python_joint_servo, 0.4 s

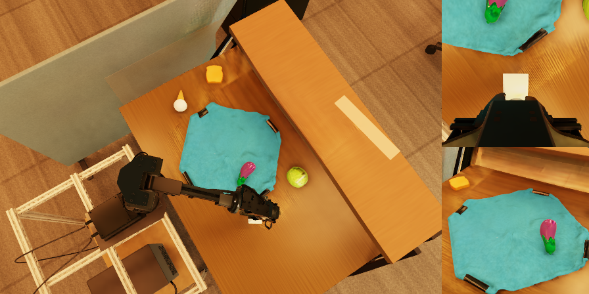R joints -42 11 11 1 68 -100, 245 -221 104, -1 2 -100, 84 -54 -2, 23. Camera 126 -223 986, 15 23 -96, 84 -54 0
arm.servo_j([-0.737, 0.191, 0.184, 0.013, 1.192, -1.739])
arm.gripper.move(0.023)

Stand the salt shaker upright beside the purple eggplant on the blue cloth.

arm.servo_j([-0.737, 0.161, 0.156, 0.011, 1.231, -1.738])
arm.gripper.move(0.000)
